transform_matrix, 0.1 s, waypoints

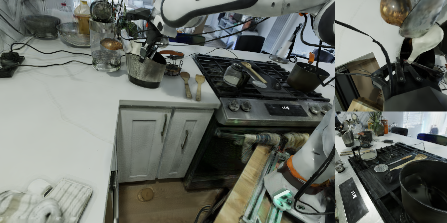R 744 126 149, 32 13 -94, 43 -90 3, 5. Camera 225 620 447, 43 -65 -63, -74 -65 16
matrix: 0.840 0.434 0.324 0.744 0.416 -0.900 0.129 0.126 0.348 0.027 -0.937 0.149; gripper: 0.005

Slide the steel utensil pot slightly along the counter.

matrix: 0.842 0.431 0.323 0.748 0.413 -0.902 0.128 0.119 0.346 0.025 -0.938 0.149; gripper: 0.000
